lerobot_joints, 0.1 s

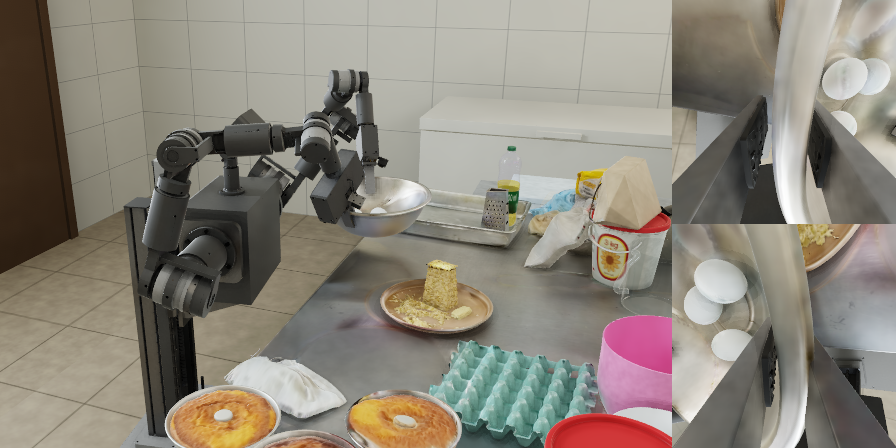R joints 74 95 97 69 30 81 26, 397 -92 240, 17 47 -86, -29 -81 -50, 8. L joints -56 73 5 -71 -143 89 -79, 410 137 247, 14 -43 -89, 22 -87 45, 22. Torso joints 377. Base. Head 0 44. Camera 658 -1647 806, -18 92 -34, 98 19 0
{"right_j1.pos": 73.7, "right_j2.pos": 94.9, "right_j3.pos": 96.6, "right_j4.pos": 68.9, "right_j5.pos": 29.7, "right_j6.pos": 80.6, "right_j7.pos": 26.4, "right_grip.pos": 9, "left_j1.pos": -55.9, "left_j2.pos": 72.9, "left_j3.pos": 5.1, "left_j4.pos": -71.4, "left_j5.pos": -143.4, "left_j6.pos": 89.4, "left_j7.pos": -79.3, "left_grip.pos": 26, "t1.pos": 377.1, "forward.pos": 0.0, "left.pos": 0.0, "turn_left.pos": 0.0, "pan.pos": 0.0, "tilt.pos": 44.0}

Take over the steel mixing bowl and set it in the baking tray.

{"right_j1.pos": 73.7, "right_j2.pos": 94.9, "right_j3.pos": 96.6, "right_j4.pos": 69.0, "right_j5.pos": 29.8, "right_j6.pos": 80.5, "right_j7.pos": 26.4, "right_grip.pos": 0, "left_j1.pos": -55.9, "left_j2.pos": 73.0, "left_j3.pos": 5.1, "left_j4.pos": -71.5, "left_j5.pos": -143.5, "left_j6.pos": 89.0, "left_j7.pos": -80.3, "left_grip.pos": 0, "t1.pos": 377.1, "forward.pos": 0.0, "left.pos": 0.0, "turn_left.pos": 0.0, "pan.pos": 0.0, "tilt.pos": 43.9}
